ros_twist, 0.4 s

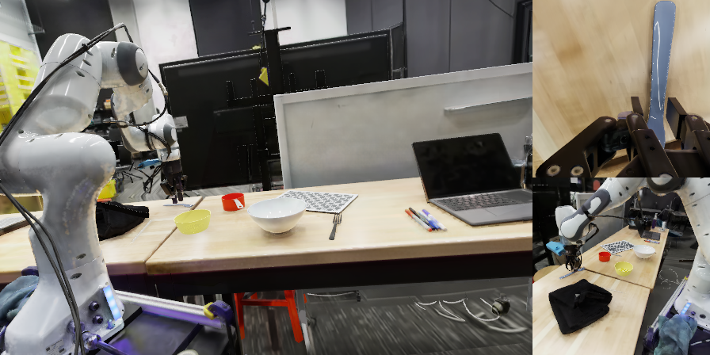R 626 228 33, -3 -1 -100, 100 -9 -3, 30. Camera -378 -590 367, 90 37 -23, 35 -93 -12

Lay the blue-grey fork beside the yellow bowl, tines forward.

twist: {linear: {x: 0.001, y: 0.001, z: -0.026}, angular: {x: 0.00, y: 0.00, z: -0.01}}
gripper: {position: 0.030}
